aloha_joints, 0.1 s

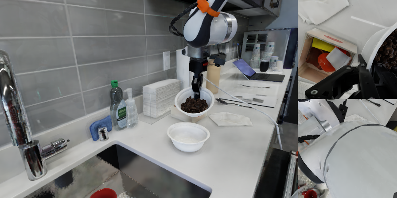R joints 0 -3 -25 -143 -7 143 -38, 428 -206 146, 2 -7 -100, -30 95 -7, 7. Camera 100 450 385, 65 -69 -32, -74 -67 -5
[0.007, -0.054, -0.440, -2.499, -0.122, 2.494, -0.662, 0.08]

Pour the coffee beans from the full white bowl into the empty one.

[0.006, -0.066, -0.439, -2.507, -0.131, 2.497, -0.654, 0.08]
